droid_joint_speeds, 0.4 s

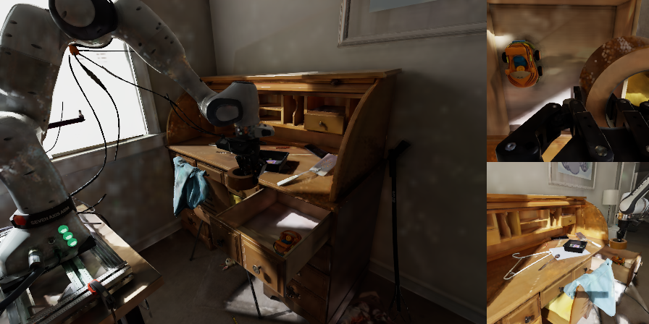R joints -20 28 -8 -114 6 144 -27, 544 -288 272, 3 -1 -100, 8 100 0, 24. Camera -58 -791 666, 69 62 -38, 64 -76 -7

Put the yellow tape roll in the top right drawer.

[-0.11, 0.31, 0.05, 0.08, 0.09, 0.22, -0.16, 1.00]
